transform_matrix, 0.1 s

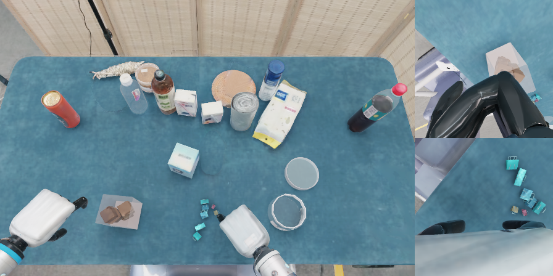R 280 -80 80, -3 14 -99, 71 70 8, 49, tips -12 92 120, -24 133 140, -27 79 86, -39 82 70, -56 79 65. L 283 314 166, -5 -19 -98, 85 -52 5, 59, tips 11 90 122, 28 139 140, 30 80 88, 41 83 68, 58 79 64. Camera 235 -11 846, 36 2 -93, 4 -100 0
right matrix: -0.701 0.712 -0.026 0.280 0.703 0.697 0.143 -0.080 0.120 0.082 -0.989 0.080; gripper: 0.049; thumb: -0.012 0.092 0.120; index: -0.024 0.133 0.140; middle: -0.027 0.079 0.086; ring: -0.039 0.082 0.070; little: -0.056 0.079 0.065
left matrix: 0.525 0.850 -0.055 0.283 0.830 -0.525 -0.190 0.314 -0.190 0.054 -0.980 0.166; gripper: 0.059; thumb: 0.011 0.090 0.122; index: 0.028 0.139 0.140; middle: 0.030 0.080 0.088; ring: 0.041 0.083 0.068; little: 0.058 0.079 0.064

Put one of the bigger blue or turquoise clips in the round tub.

right matrix: -0.715 0.698 -0.042 0.278 0.691 0.715 0.106 -0.063 0.104 0.047 -0.993 0.070; gripper: 0.040; thumb: -0.012 0.094 0.118; index: -0.024 0.131 0.140
left matrix: 0.489 0.872 -0.024 0.279 0.842 -0.479 -0.248 0.320 -0.228 0.101 -0.968 0.170; gripper: 0.072; thumb: 0.011 0.088 0.124; index: 0.027 0.141 0.140
